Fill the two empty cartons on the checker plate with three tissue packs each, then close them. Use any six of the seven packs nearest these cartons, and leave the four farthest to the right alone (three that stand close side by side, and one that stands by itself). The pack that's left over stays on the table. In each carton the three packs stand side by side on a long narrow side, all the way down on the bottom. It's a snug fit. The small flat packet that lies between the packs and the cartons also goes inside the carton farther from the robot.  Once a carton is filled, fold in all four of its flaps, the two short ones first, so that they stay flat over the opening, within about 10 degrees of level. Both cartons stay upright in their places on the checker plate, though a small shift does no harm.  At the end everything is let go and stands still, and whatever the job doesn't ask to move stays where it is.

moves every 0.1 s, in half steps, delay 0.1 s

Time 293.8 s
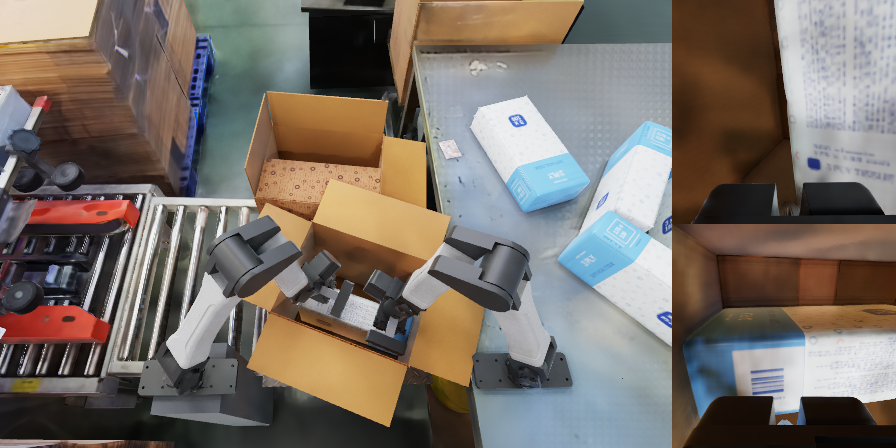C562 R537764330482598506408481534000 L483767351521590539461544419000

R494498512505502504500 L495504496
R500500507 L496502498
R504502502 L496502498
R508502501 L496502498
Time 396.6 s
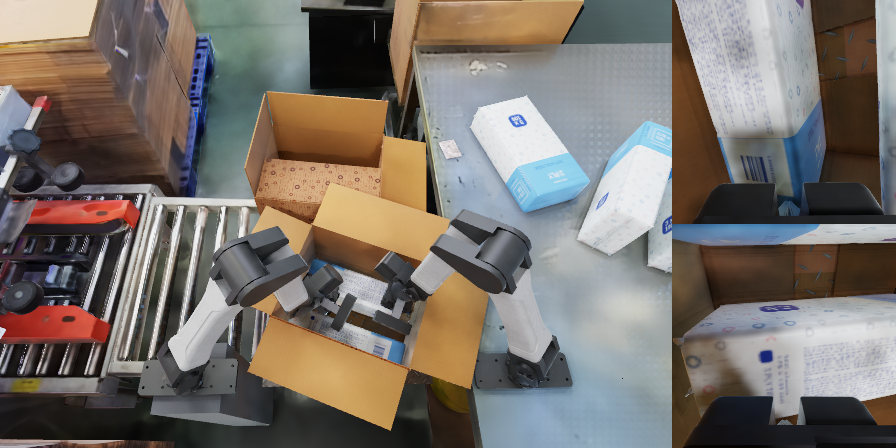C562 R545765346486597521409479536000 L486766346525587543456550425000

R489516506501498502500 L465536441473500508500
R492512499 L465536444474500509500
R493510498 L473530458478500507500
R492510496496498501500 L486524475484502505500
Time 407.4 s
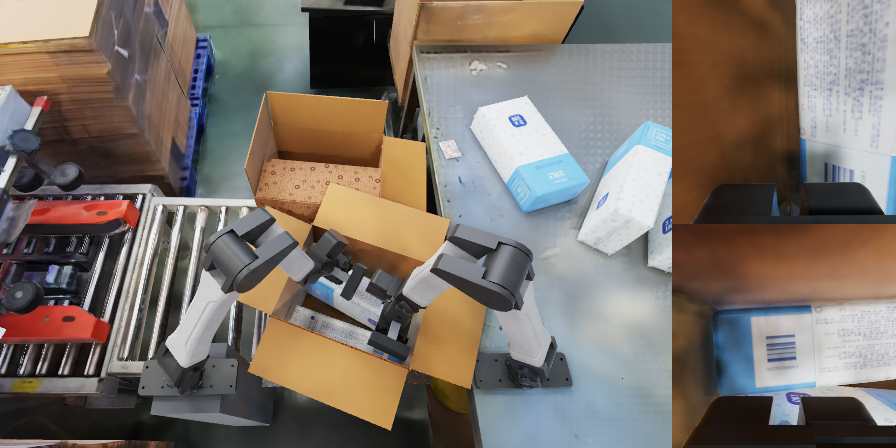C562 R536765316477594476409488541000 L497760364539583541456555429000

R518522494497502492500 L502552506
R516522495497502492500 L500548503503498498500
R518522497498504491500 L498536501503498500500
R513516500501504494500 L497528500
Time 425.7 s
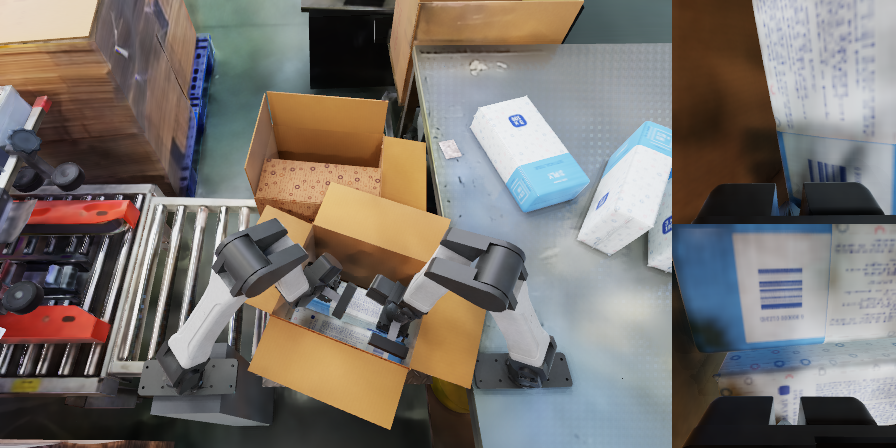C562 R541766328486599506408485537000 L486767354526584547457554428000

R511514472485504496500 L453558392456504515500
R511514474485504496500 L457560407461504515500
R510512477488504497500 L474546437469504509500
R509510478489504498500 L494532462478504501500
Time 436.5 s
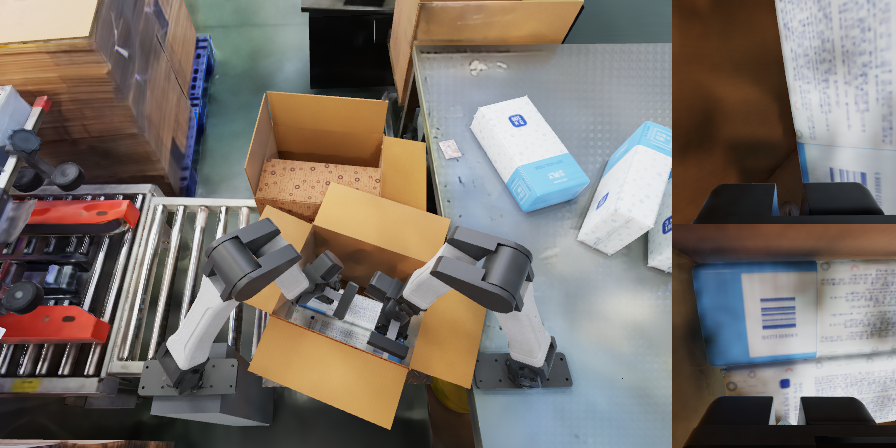C562 R538762325483598495409486538000 L489760352530586541459550424000

R496482501 L488500501498502507500
R499488498 L479516496494502512500
R497488500 L482516496496502511500
R496488501 L484514499497502510500
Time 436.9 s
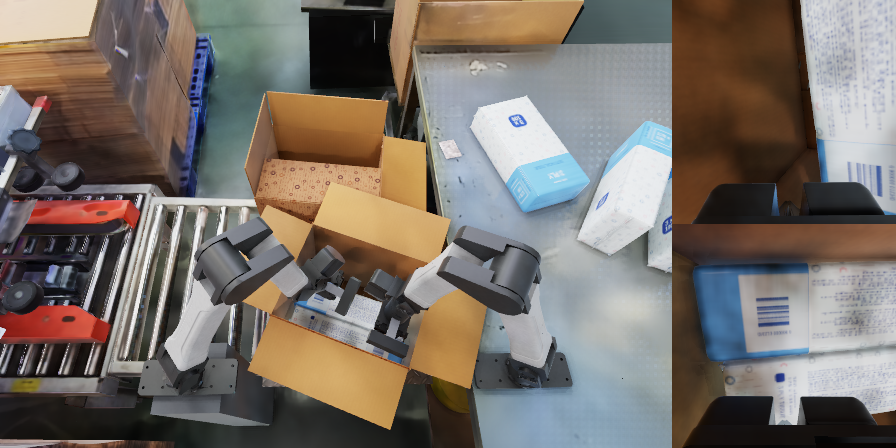C562 R538762324483598495409486538000 L489759352530586541459550424000

R494488502 L488512501498502507500
R492490503 L492510503
R494494505 L494508502
R497498502 L498508501
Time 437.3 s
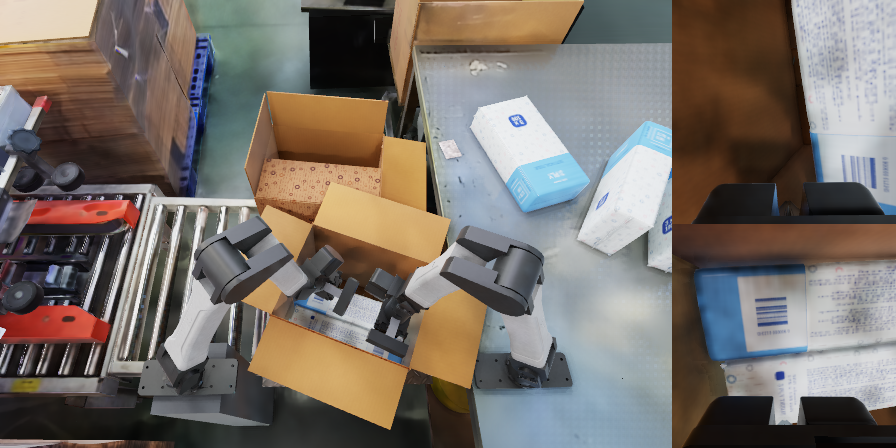C562 R538760325482598496410486540000 L488759352528587540457549424000

R497498502 L499508498
R497498502 L499508498
R497498502 L499504498
R497498502
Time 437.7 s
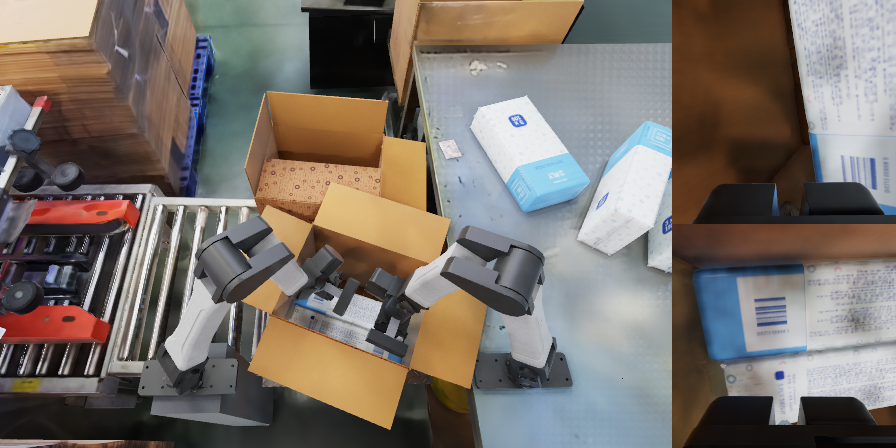C562 R538760325482598496410486540000 L488760352528588539457548424000

R497498502
R497498502
R497498502
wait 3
R501500532513500500500 L500502477
R507502562526502501500 L499504456502500496500
R506502578531504501500 L498504444
R505520566527502502500 L499514453
R504542542518500501500 L507516482507496492500
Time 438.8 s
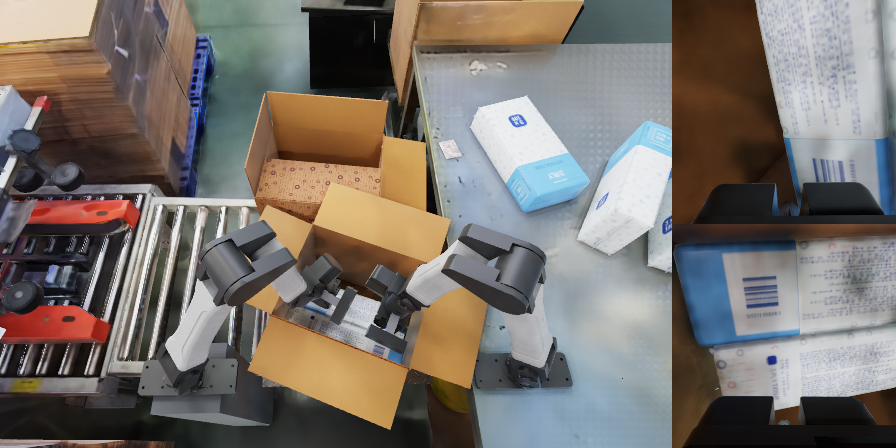C562 R538759330482598503411482541000 L486763346527589536454545423000

R507556520510498497500 L508514504508494491500
R512562506504498495500 L500518503506494495500
R504546499504498495500 L486522488500494500500
R495532496502498496500 L473534471492494506500
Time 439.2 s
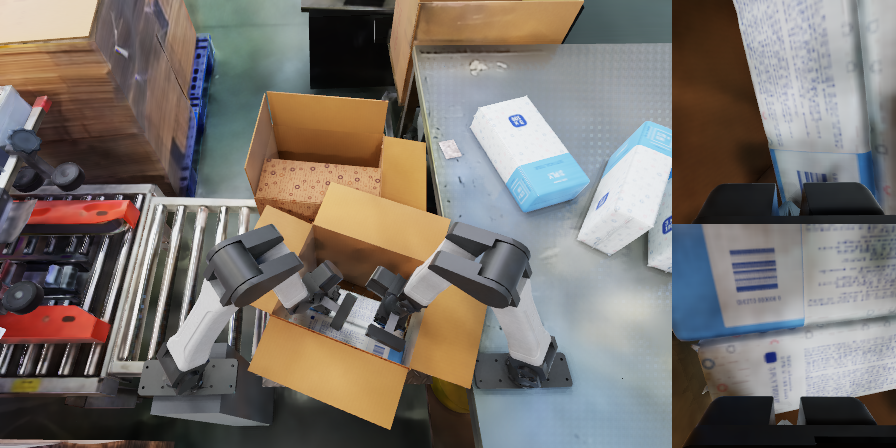C562 R540765332483598507411482541000 L487765344528589537454546424000

R490524487499496498500 L458544454483494510500
R488524471494494502500 L443554435475496517500
R495530454484494502500 L442552436473496518500
R497534440475492504500 L442552436475496517500
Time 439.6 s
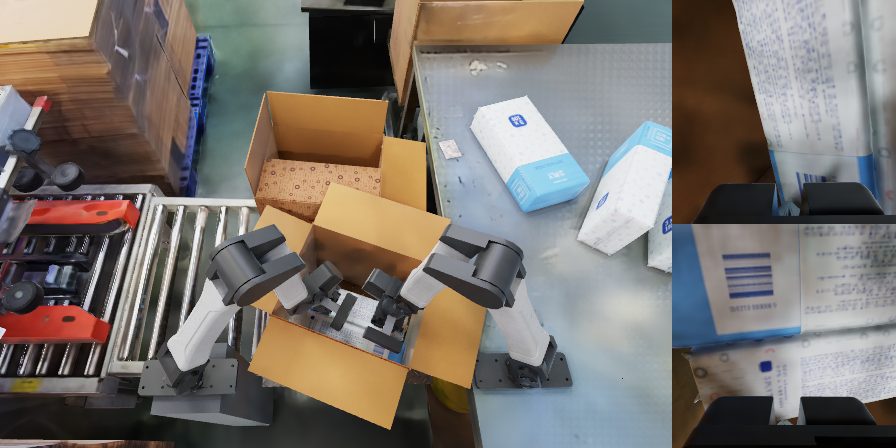C562 R537766332483598507410482539000 L487766345528588537455547424000

R493534435471492505500 L442550436475496517500
R492532430468492504500 L442550433473496518500
R493530428464492505500 L440550435475496517500
R492528423461490505500 L440548435475496517500
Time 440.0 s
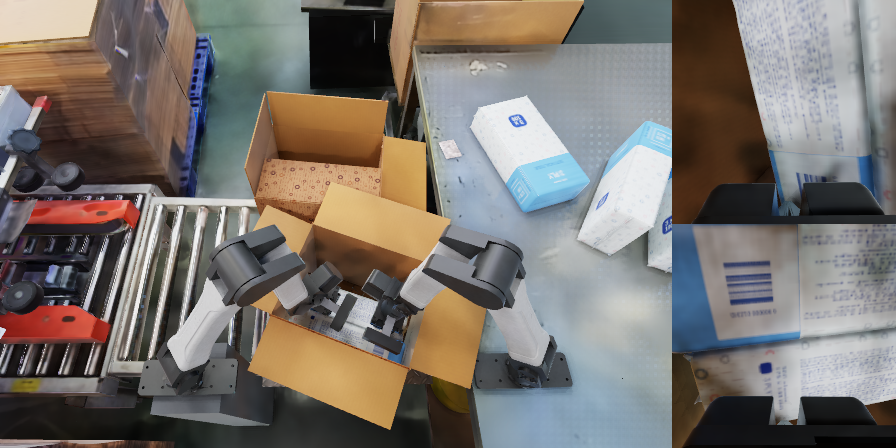C562 R537766331483598506410482539000 L487766344528588537455546424000

R490528420459490506500 L442548436475496517500
R490528417458490507500 L442548436475496517500
R491528422460490507500 L442550436475496517500
R494530426462490506500 L442550436475496517500
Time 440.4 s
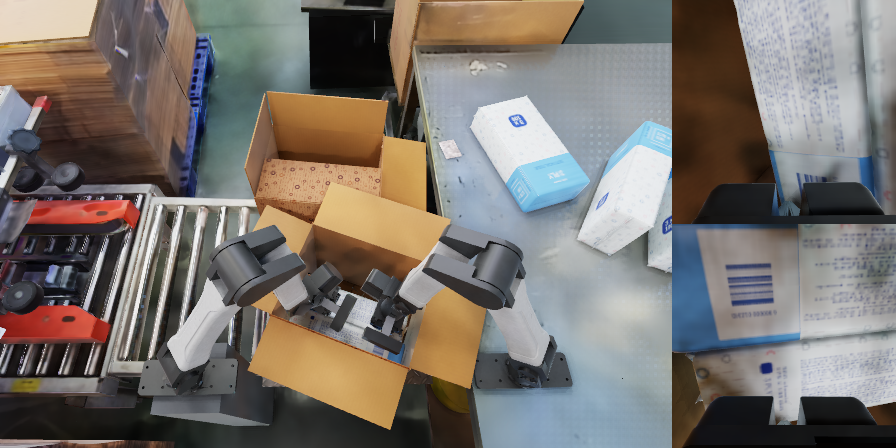C562 R537766330483598504410483539000 L487766344528588538455547424000

R500522457472492503500 L448542444478496514500
R508516487483494500500 L454536452480496513500
R510514497487496500500 L456534455481496512500
R517512500489496498500 L467518467489494508500
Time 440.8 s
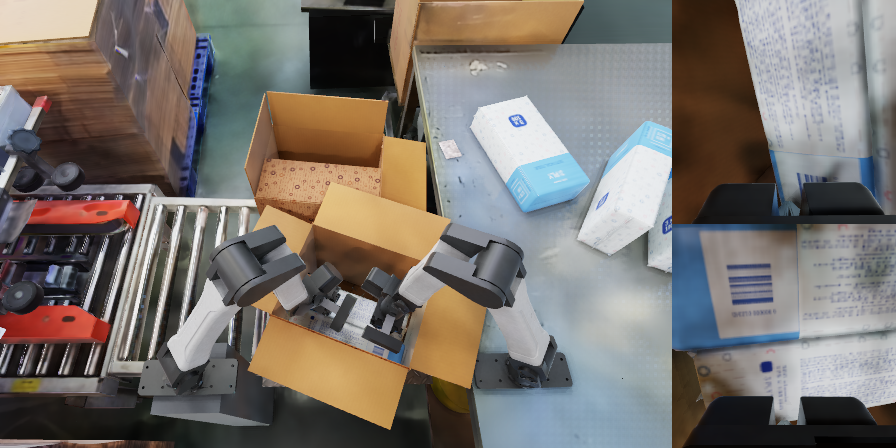C562 R537766330483599501410484540000 L487766344528588538455547424000

R521510501490496497500 L477506477495496506500
R525508503489496496500 L483496488498494504500
R522508499492494496500 L482496489498494504500
R510480503494496499500 L487478490498494501500
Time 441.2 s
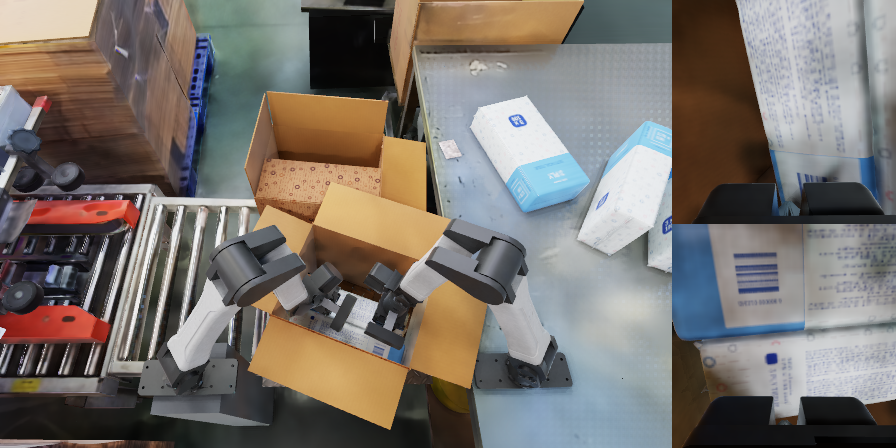C562 R539766331484599499410486541000 L487766344528588538455547424000

R500450507498498504500 L492458493500496497500
R498454507 L492460493
R499472506 L495466494
R511500494494496499500 L498478494
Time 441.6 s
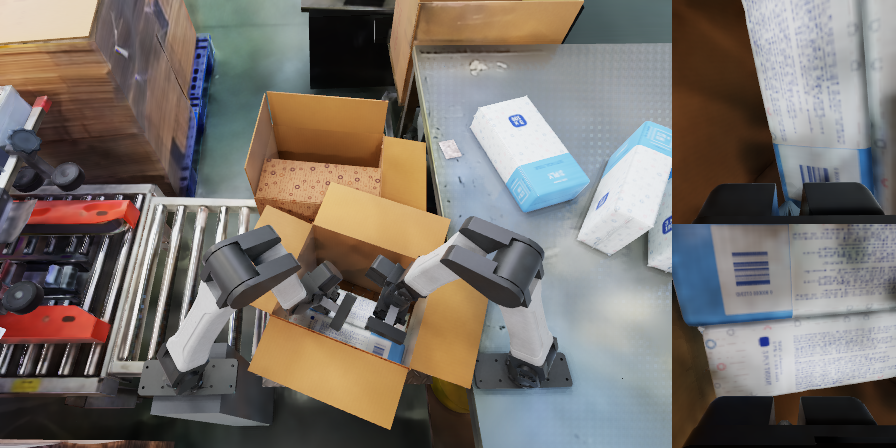C562 R538759333481598501410483540000 L487763344528588538455547424000

R518514487491496494500 L494484492
R514512489492496496500 L495484494
R511512492493498498500 L495484494
R510512493 L499484496
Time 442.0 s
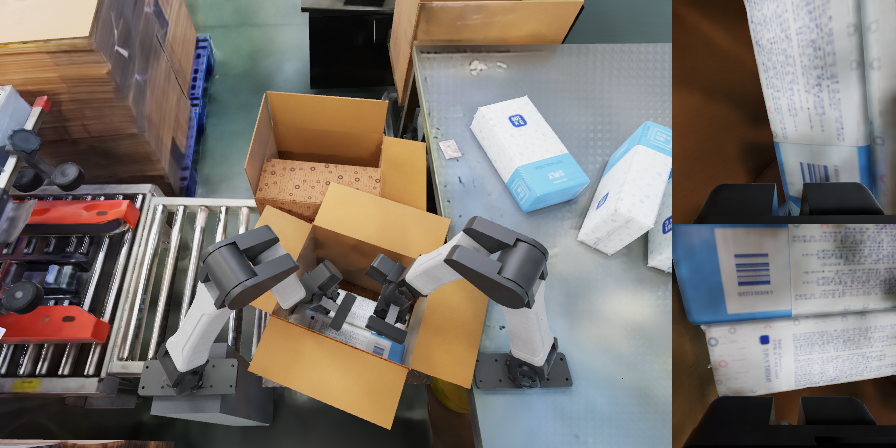C562 R538759333482598499410484540000 L486762344528588538455547424000

R508510494 L502488499
R508510494 L501494502
R508510494
R508510494
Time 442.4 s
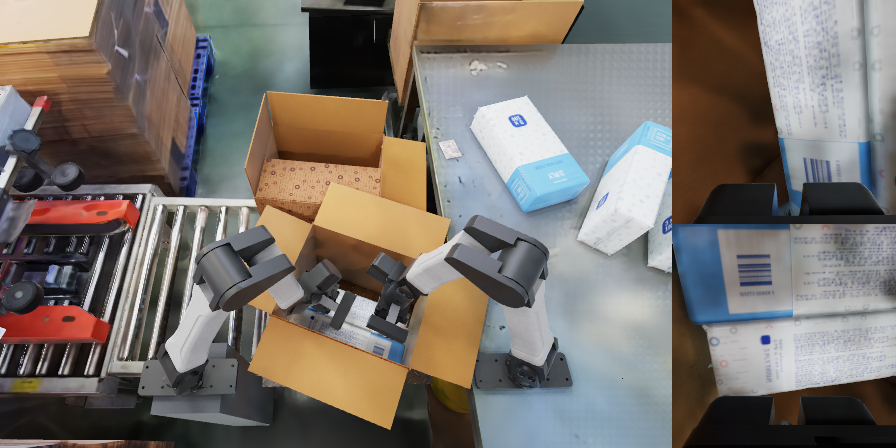C562 R538759333481598498410484540000 L486761344529588538457548423000

R506508495
R505506496
R503502498
hold
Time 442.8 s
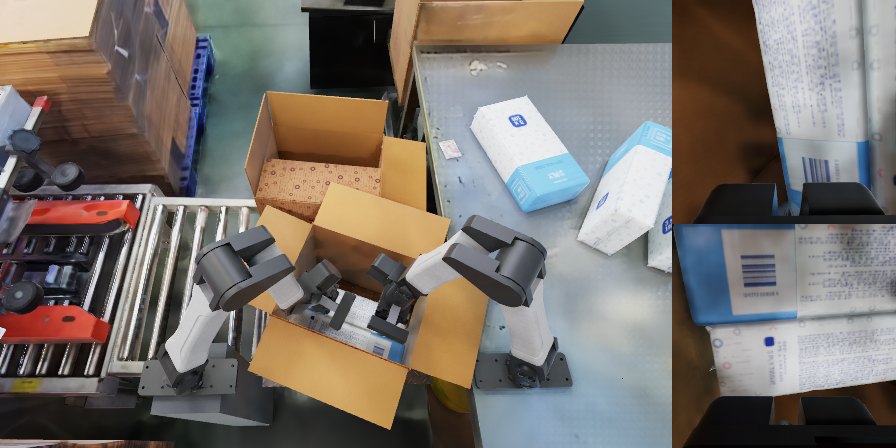C562 R539760333482598497409485540000 L486761344528588538457547423000

hold
R502456499 L498472501
R502412499502498499500 L496446501
R503370500503500500500 L494416502
R498342507 L495402504
R499338506 L489394498
